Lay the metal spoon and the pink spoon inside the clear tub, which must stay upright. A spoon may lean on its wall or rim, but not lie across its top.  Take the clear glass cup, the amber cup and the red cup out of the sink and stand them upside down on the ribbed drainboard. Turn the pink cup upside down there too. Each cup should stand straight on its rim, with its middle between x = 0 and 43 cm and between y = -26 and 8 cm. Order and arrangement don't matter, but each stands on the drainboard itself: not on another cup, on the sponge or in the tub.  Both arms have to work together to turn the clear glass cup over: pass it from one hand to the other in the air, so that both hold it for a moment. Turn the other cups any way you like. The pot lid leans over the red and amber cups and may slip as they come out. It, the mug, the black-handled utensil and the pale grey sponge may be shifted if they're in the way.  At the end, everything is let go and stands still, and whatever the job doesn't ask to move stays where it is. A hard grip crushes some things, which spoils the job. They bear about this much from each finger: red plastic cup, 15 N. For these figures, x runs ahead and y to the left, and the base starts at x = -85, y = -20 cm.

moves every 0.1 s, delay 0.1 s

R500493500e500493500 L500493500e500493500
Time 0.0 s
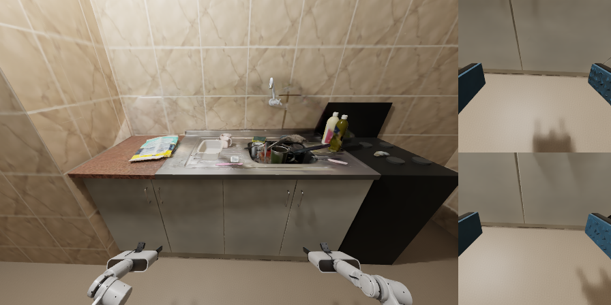C527 R607698370501567574600498501094e609644242 L398697369499566575600499502094e394644239 E500526

R502483502e500486501 L497488498e499486499
R502479502e500482501 L497484498e499482499
R501480501e499482501 L499483499e500482500
R501480501e499482501 L498484498e500482499
R501480502e500482501 L498484498e500482499
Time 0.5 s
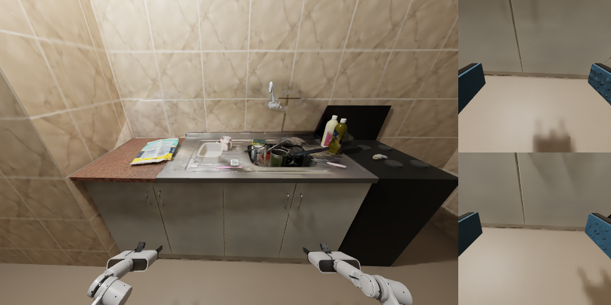C527 R608701368502567574600498499094e607648239 L399700370501565576600499500094e393648240 E500526

R501481502e500482501 L498483499e500482500
R501480501e500481501 L498483499e499481500
R501480501e500481500 L498484499e499481500
R501480502e499482501 L499483499e500482500
R501480502e499482501 L499483498e500482499
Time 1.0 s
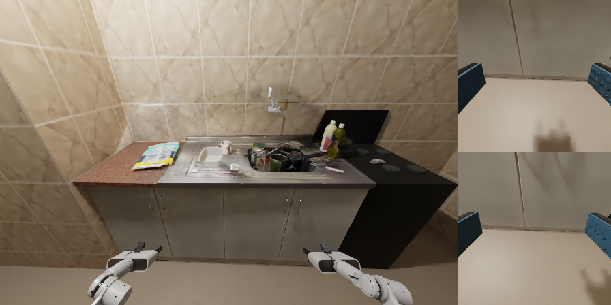C527 R606700371502567574600498500094e606646242 L397698372500565576600499501094e391646242 E500526

R501480501e500482500 L498483498e500482499
R500480501e500482500 L498483499e500482500
R501480501e500482501 L498484499e499482500
R501480502e500482501 L498484499e499482500
R501480502e500482501 L499483499e500482500
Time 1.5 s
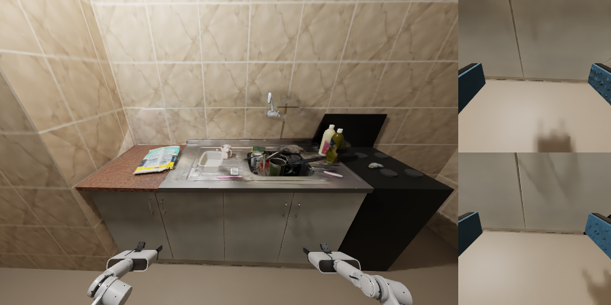C527 R610698370502567574600498500094e610645242 L401696371500565576600499501094e396645241 E500526

R501480501e499482500 L499483499e500482500
R501480501e499482500 L498484498e500482499
R501480502e500482501 L498484498e499482499
R501480502e500482501 L498483499e499482500
R501480501e500482500 L498483499e500481500
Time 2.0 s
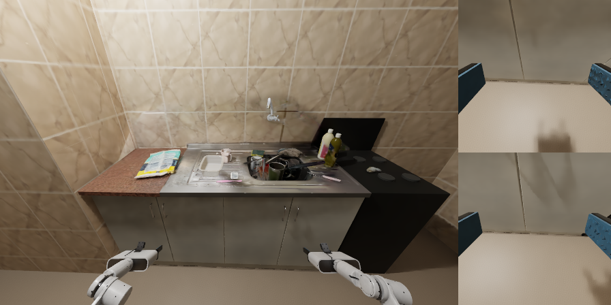C527 R608697369502567574600498499094e608643240 L399695371501565576600499500094e393644242 E500526

R501480501e500481500 L498483499e500481500
R501480501e500482501 L498484499e500482500
R501480502e499482501 L499484499e500482500
R501481502e499482501 L499483498e499482499
R501480501e500482500 L498483498e499482499
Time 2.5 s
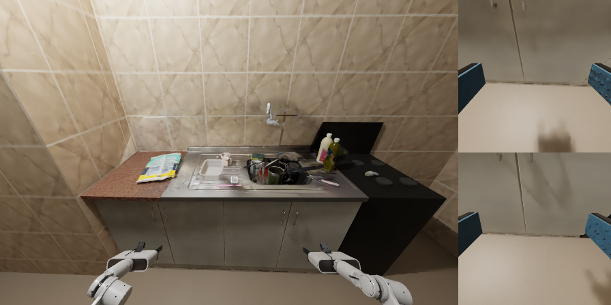C526 R608698371502567574600498499094e607645243 L399696374501565576600499500094e393645244 E500526

R500480501e500482500 L498484499e500482500
R501480502e500482501 L498483499e500482500
R501481502e500483501 L498484499e499483500
R501488502e499490500 L498491499e500490500
R501495501e499496500 L498498498e500496499
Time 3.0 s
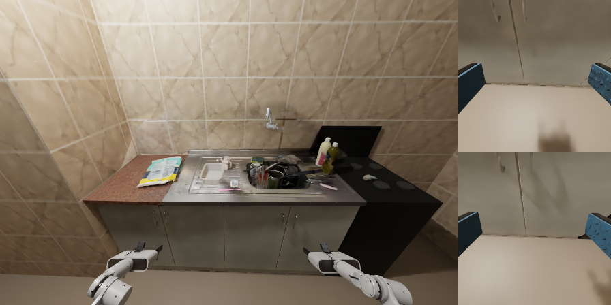C526 R608698370502567574600498500094e608644241 L399696371500565576600499501094e394645241 E500526

R501497501e500499500 L499501498e500499499
R501497501e500499500 L499501499e499499500
R501498502e500499501 L498501499e499499500
R501498502 L498501499
R501498501
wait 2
R498496502 L501495502
R495492503 L503490504
R490483507499499500500 L508479509498502500500
R485476511498498500500 L512469512497502500500
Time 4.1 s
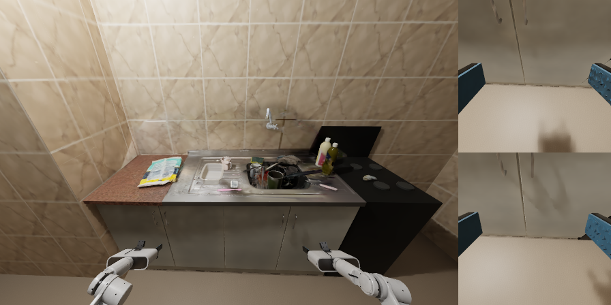C526 R606695370501567574600498500094e607644243 L399694371500566575600499501094e394644244 E500526

R479466516497497501500 L515456518497503501500
R475460518496497501500 L519449521496503501500
R472454520497497500500 L523444522496503500500
R470452520497497500500 L524443520496503500500
R468452516496498501500 L529443514496503500500
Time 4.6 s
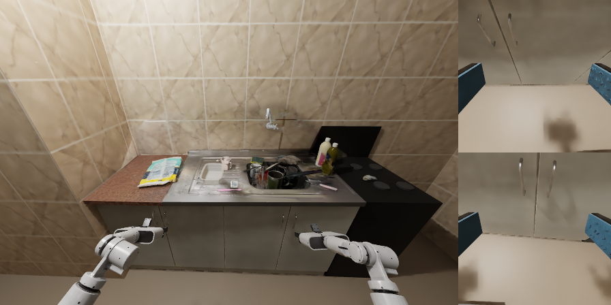C526 R595676379498572569600498505094e600642259 L408670381503572570600500496094e395640263 E500526

R466452511496498501500 L532443509496503500500
R464452505495498500500 L535445503496502501500
R463453501495498500500 L537446499495501501500
R461454495495499500500 L540449494495501500500
R461456491495499500500e479474533 L541449491495501500500
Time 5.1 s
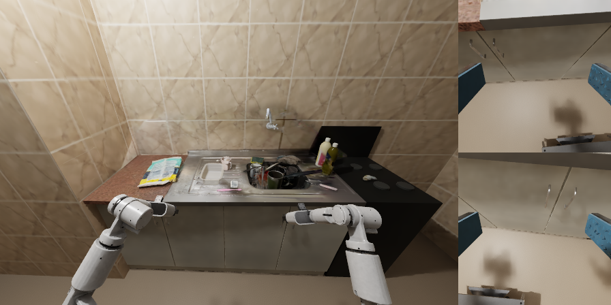C526 R576653382495578562600499508094e588632280 L426642382505578563600500492094e406628287 E500526

R461457487494499500500e482472531 L542451488495500500500e523462537
R461458484494500499500 L543451488495500500500e520458535
R461459483495500499500 L540453487495501501500
R463461484495500500500 L540453487496501501500
R470468487496500500500e491470523 L534461489496500501500e520459520
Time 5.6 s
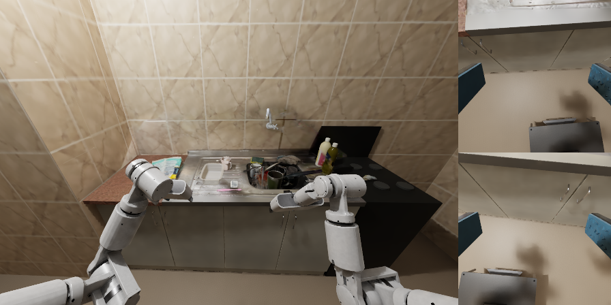C526 R557631375496584554600499508094e576618295 L448617378505584555600500492094e421608306 E500526

R476474489497500500500e500474521 L528468491497500500500e511463518
R486483493497499499500 L517478495
R491489496 L512486497499501500500
R496495498 L506493498e497489506
Re505498503 L502498499e494494505
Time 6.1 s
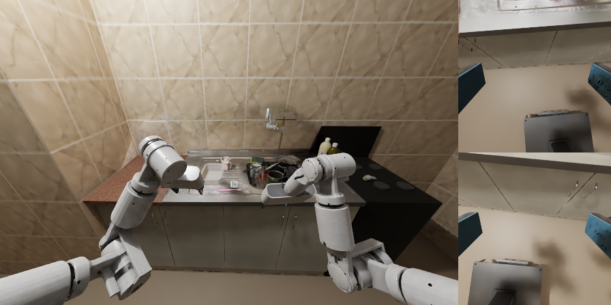C526 R547622371496587549600500508094e573608302 L460605374505586551600500491094e428594312 E500526

Re506498503
hold
hold
E500612
E500612
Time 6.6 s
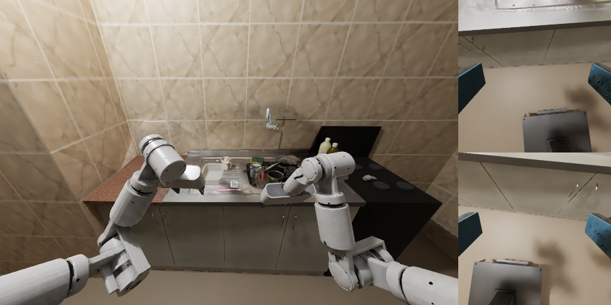C526 R547621370496587549600500509094e574608303 L460605374505586550600499491094e427593313 E500529

E500570
E500518
hold
B505499500
B510499500
B515498500
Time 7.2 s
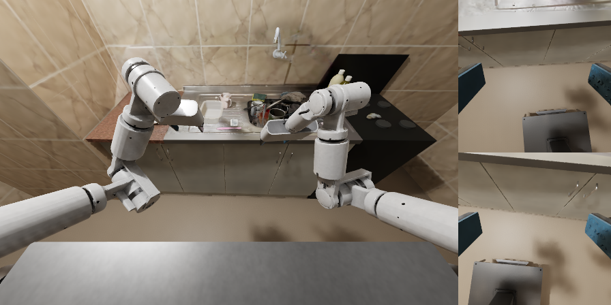C549 R545619366496587549600500508094e572606298 L458603369505586550600499491094e425591309 E500549

B518497499
B519497499
B519497499
B519497500
B519497500
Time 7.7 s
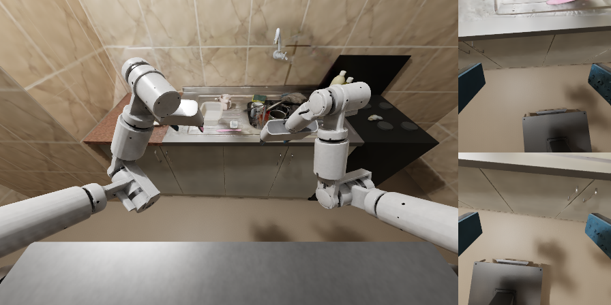C549 R545618368496587549600500509094e572605300 L458602371505586550600499491094e425590310 E500549

B519497500
B519497499
B519497499
B519497500
B519497500
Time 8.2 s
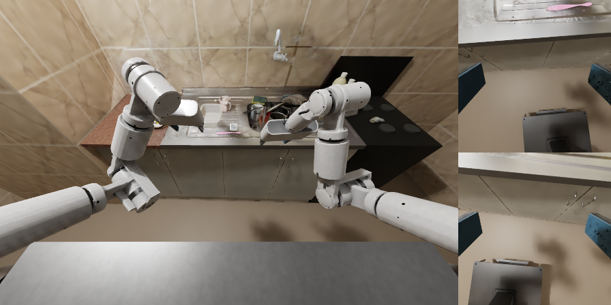C549 R549616367496587549600500508094e575602299 L462600370506586550600499490094e429588310 E500549

B519497500
B519497499
B519497499
B519497500
B519497500
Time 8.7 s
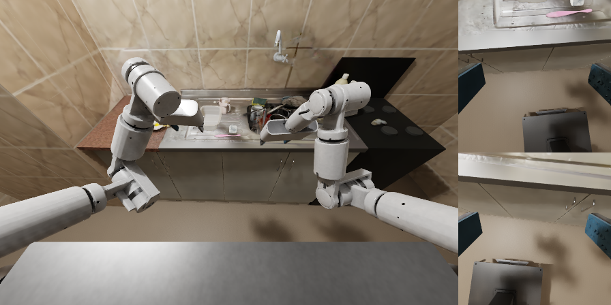C549 R547617366496587549600500508094e573603298 L460601370506586550600499491094e427589309 E500549

B519497500
B519497499
B519497499
B519497499
B519497500
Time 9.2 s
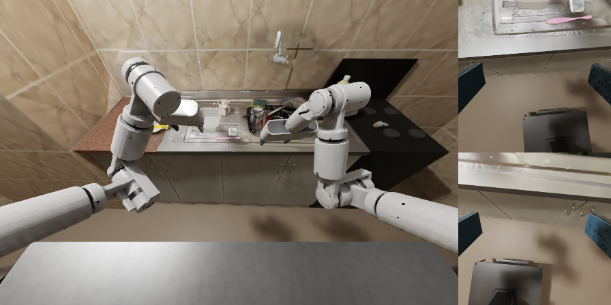C549 R546617366496587549600500509094e573603298 L459601369505586550600499491094e426589308 E500549

B519497500
B519498499
B519498499
B519497499
B519497500
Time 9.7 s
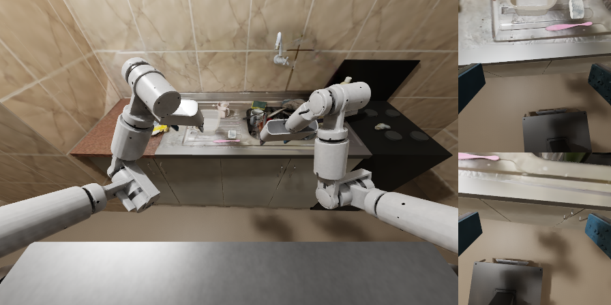C549 R545619367496587549600500509094e572605299 L458603369505586550600499492094e426591308 E500549

B519497500
B519497499
B519497499
B519497499
B519497499
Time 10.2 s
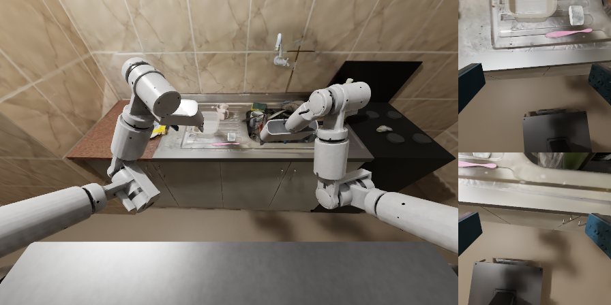C549 R548619367495587549600500510094e575605300 L461603370505586551600499492094e429591308 E500549

B519497500
B519497500
B519497500
B519497499
B519497499
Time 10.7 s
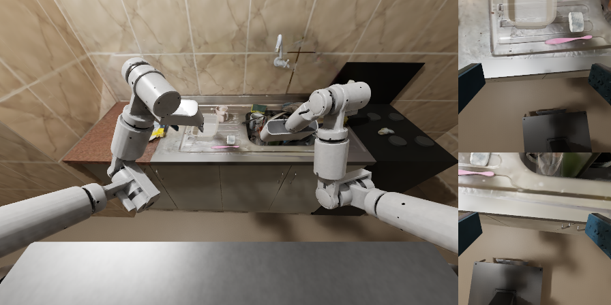C549 R547618367495587549600500510094e575604300 L460602370505586551600499492094e428590308 E500549

B519497499
B519497499
B519497500
B519497500
B519497499
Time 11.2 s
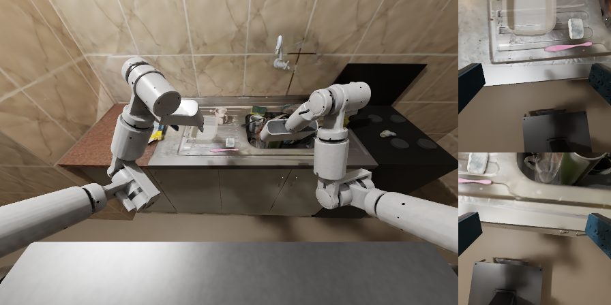C548 R547618368497587549600500507094e573604300 L460602372506586550599499490094e427590312 E500549

B519497499
B519497500
B519497500
B519497499
B519497499
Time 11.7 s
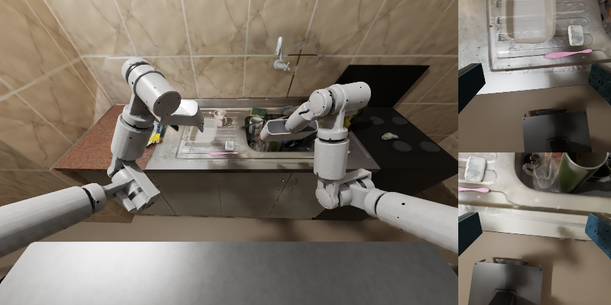C549 R548617368496587549600500509094e574603301 L461601371505586550600499491094e428589310 E500549

B519497499
B519497499
B519497500
B519497500
B519497499
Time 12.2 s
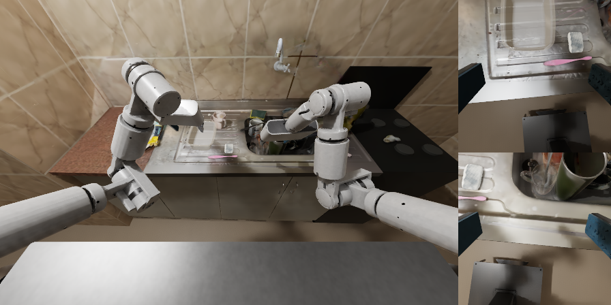C549 R548617368496587549600500508094e575603300 L461601372505586550600499491094e428589311 E500549

B519497499
B519498500
B519498499
B519497499
B519497499
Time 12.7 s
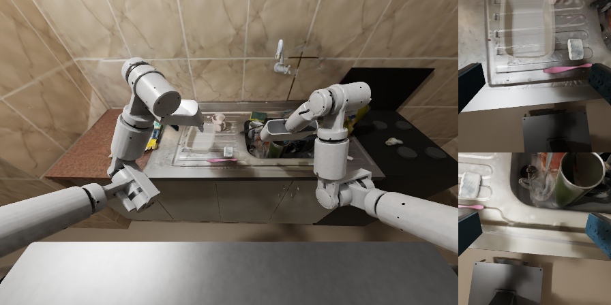C549 R549618366496587549600500508094e576604299 L462602370506586550600499490094e430590309 E500549

B519497500
B520497500
B520497499
B520497499
B519497499
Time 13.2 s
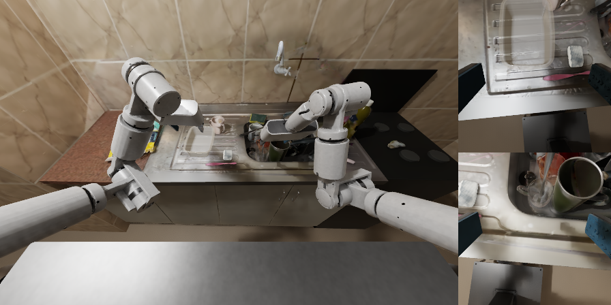C548 R544618369496587549600500509094e571605301 L457602372505586550600499491094e425590311 E500549

B519497499
B519497499
B519497500
B519497500
B519497499
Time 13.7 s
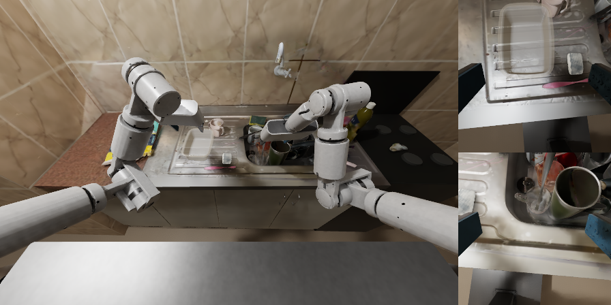C549 R548620370496587549600500509094e575606302 L461604373505586550600499491094e429592312 E500549

B519497499
B519497500
B519497500
B519497499
B519497499
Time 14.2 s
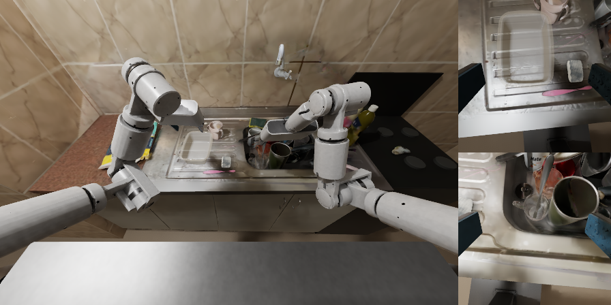C548 R547616370495587549599500510094e575602302 L460600371504586551600499493094e429588310 E500549

B519497499
B519497499
B519497500
B519497500
B519497499
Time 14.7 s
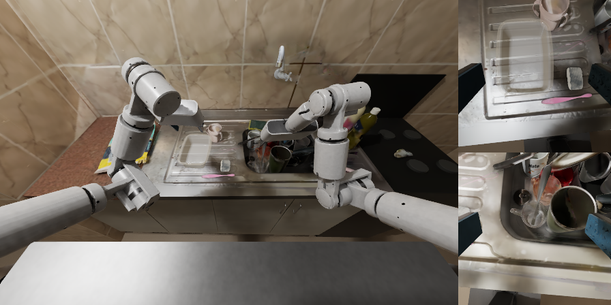C549 R547620366496587549600500508094e573606299 L460604370505586550600499491094e427592309 E500549

B519497499
B519497499
B519498500
B519498500
B519497499
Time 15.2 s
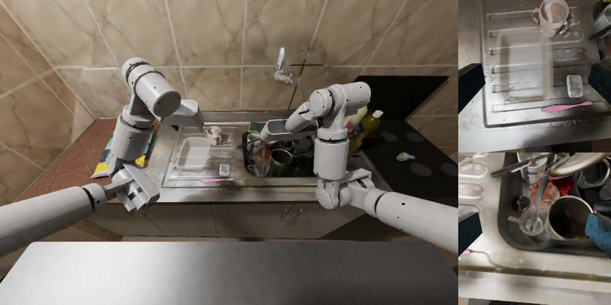C549 R545616364496587549600500508094e571602297 L458600368505586550600499491094e425588307 E500549

B519497499
B519497500
B519497499
B519497499
B519497499
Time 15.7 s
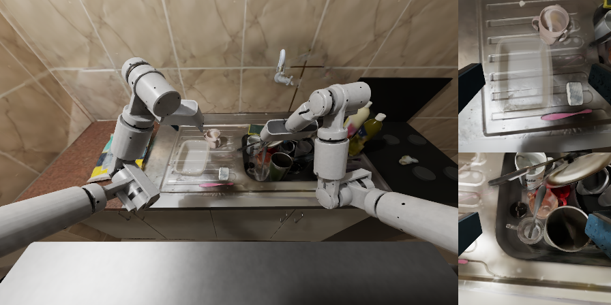C549 R545618367496587549600500509094e572605299 L458602370505586550600499491094e426590309 E500549

B519497499
B519497500
B519497500
B519497499
B519497499
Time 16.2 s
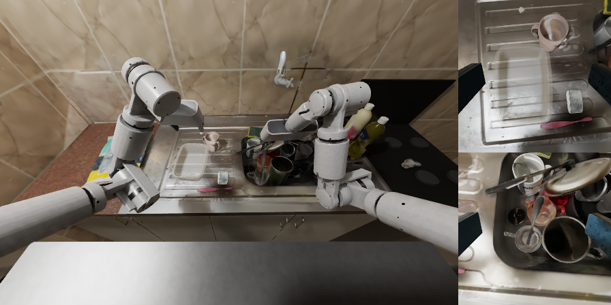C549 R548618367496587549600500508094e574605299 L461603370505586550600499491094e428590309 E500549

B519497500
B514498500
B509499500
hold
hold
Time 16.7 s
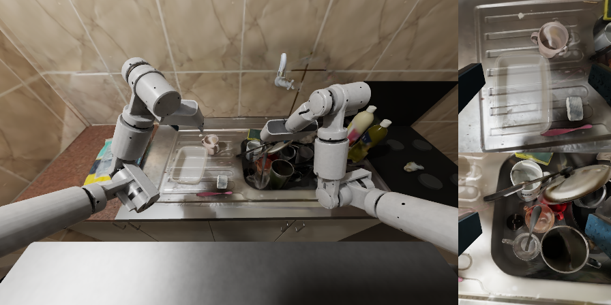C549 R546615363496587549600500508094e573601296 L459599367506586550600499491094e426587306 E500549

hold
hold
L501502498499502501460
L502504495498504502460
L503508490497509503460
L505512486496514504467e478499507
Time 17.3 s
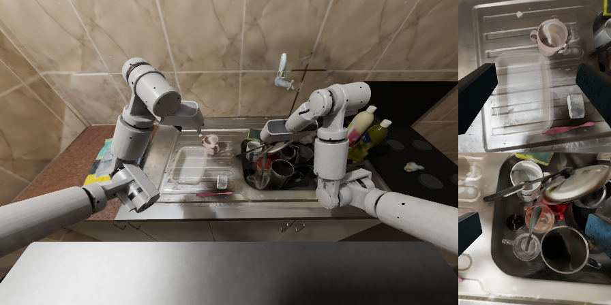C549 R549619363496587549600500508094e576605295 L463604365506587549599501486065e429591305 E500549

L507518480494519505481e473499508
L507521477493524507493
L509523475493526508500
L509524473493526508500
L509524473492526508500e480496506
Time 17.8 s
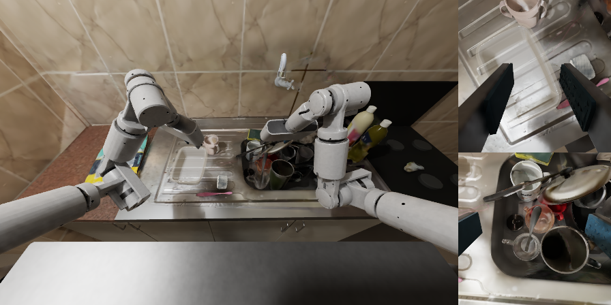C549 R549619363496587549600500508094e576605295 L467615353512593535584509447041e421592307 E500549

L509524473492526508500e478491508
L507524474492526508500
L508524474492526508500
L509525473492526508500
L510526473492526508500e502497501
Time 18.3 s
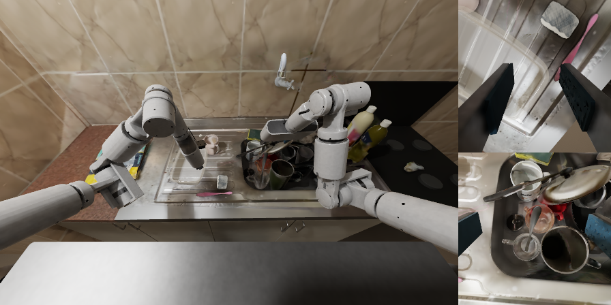C549 R549619363496587549600500508094e576605295 L471628339509598515547509412041e416592308 E500549

L508531474493524507500e503501499
L508534475493523507500
L506537482495516505500
L504537490497509503500
L501536495498504501500e504525486
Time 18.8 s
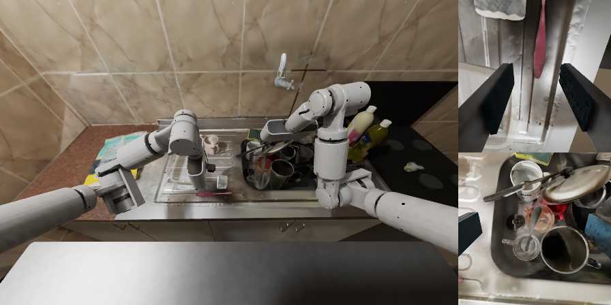C549 R549619363496587549600500508094e576605295 L476645327501600502509502400041e418595307 E500549

L500534498e504528483
L499525499
L500515499
L500507500
Le504504496
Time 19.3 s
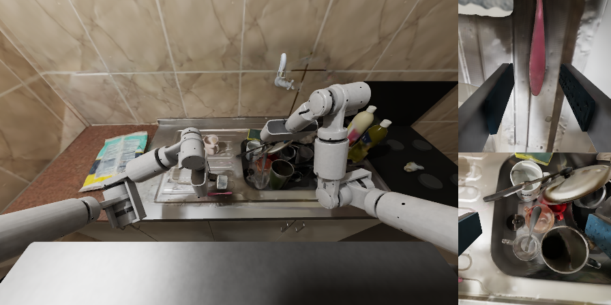C549 R549619363496587549600500508094e576605295 L476658326500600501507501400041e418604302 E500549

Le504503497
hold
hold
hold
L502504500500501500500
L503509499500503500500
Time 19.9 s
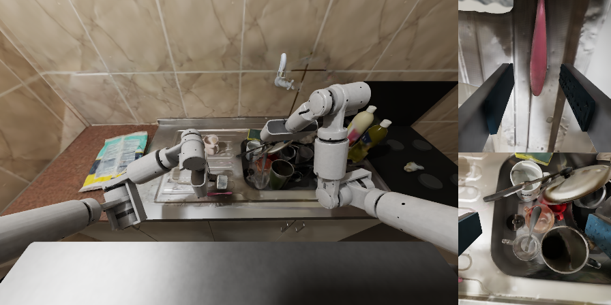C549 R549619363496587549600500508094e576605295 L475659327500600501507501400041e419606300 E500549

L504517498
L504523498500502500500e506516487
L502519499e507516486
L501512498
L500505500500500500495
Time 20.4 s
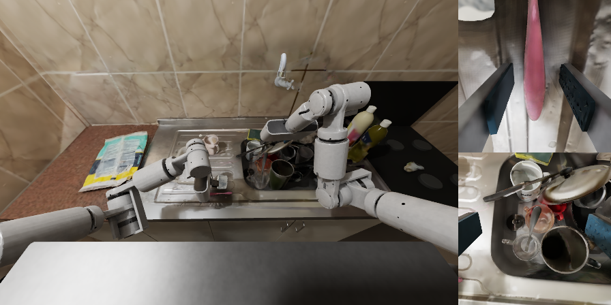C549 R549619363496587549600500508094e576605295 L477668326500600501503501400040e420610297 E500549

L500500501500500500495
L500499499500500500491
L500499499500500500491
L500499500500500500491
L500500500500500500491
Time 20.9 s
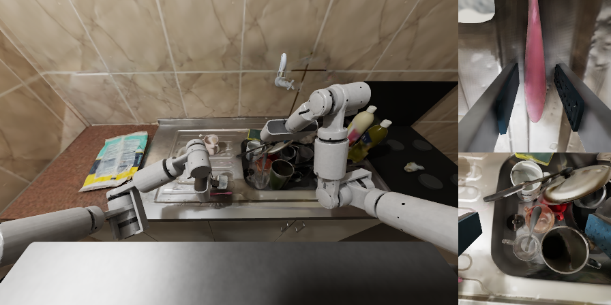C549 R549619363496587549600500508094e576605295 L477668326500600501503501400030e421611296 E500549

L500500500500500500491
L500499500500500500491
L500499500500500500491
L500500500500500500491
L500500500500500500492
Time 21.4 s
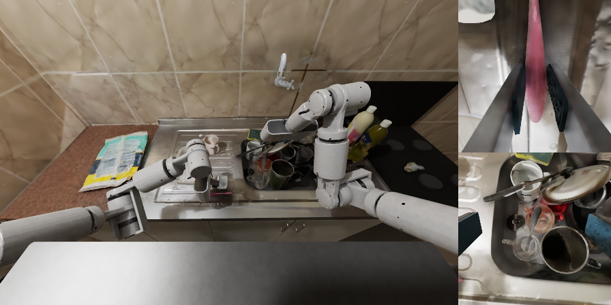C549 R549619363496587549600500508094e576605295 L477668326500600501503501400018e421611296 E500549

L500500500500500500492
L500499500500500500495
L500499500500500500506
hold
hold
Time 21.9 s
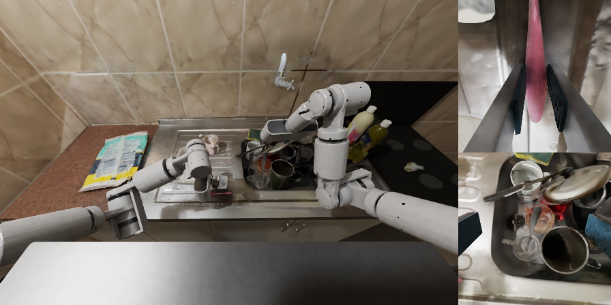C549 R549619363496587549600500508094e576605295 L477668326500600501503501400018e421610297 E500549

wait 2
L500495500
L500490500
L500478500
L500468500
L500460500e511486507
L500457500e511482509
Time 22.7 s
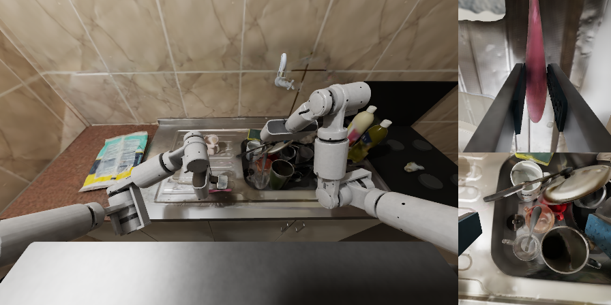C549 R549619363496587549600500508094e576605295 L477658326500600501503501400018e422607299 E500549

L500463503500496500500
L497470505500492500500
L494478508500486500500
L492483512500480500500e491483512
L490489514500475500500e486483513
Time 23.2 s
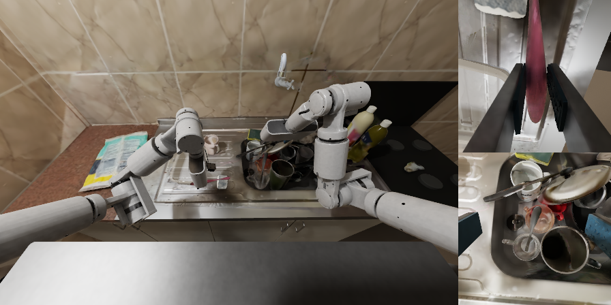C549 R549619363496587549600500508094e576605295 L475642328500600500520500402018e426600302 E500549

L487493517501473500500
L488497517500472500500
L488499517500472500500
L488499516500472500500e486490508
L488499516500472500500e483487509
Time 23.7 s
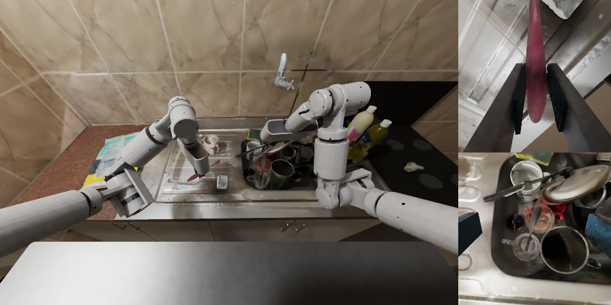C549 R549619363496587549600500508094e576605295 L469640336500600501566500425018e422596305 E500549

L486499517500472500500
L487499517500472500500
L488499517500472500500
L488500517500471500500e491491505
L488501516500471500500e489490506
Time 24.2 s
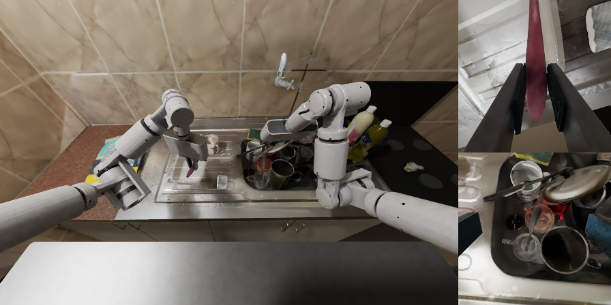C549 R549619363496587549600500508094e576605295 L463640345500600500595500470018e418593308 E500549

L487502517500472500500
L489506516500474500500
L489510514500476500500
L492517510500482500500
L494522507500487500500e492504499
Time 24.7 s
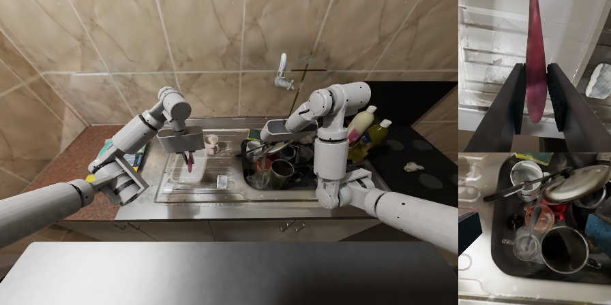C549 R549619363496587549600500508094e576605295 L457644354500600501598499520018e415592308 E500549

L497528504500493500500e491507498
L499533501
L500534499
L499533500
L499523500
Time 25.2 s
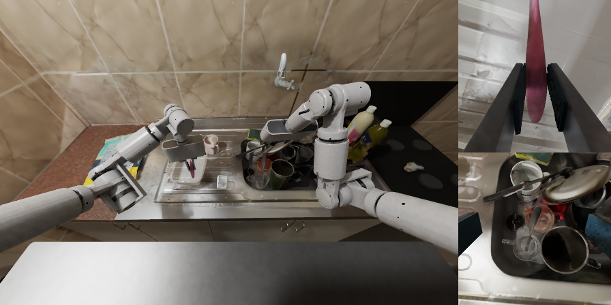C549 R549619363496587549600500508094e576605295 L456659355501600501596499527018e412597306 E500549

L500514499
L501507499e496498501
Le496496503
hold
hold
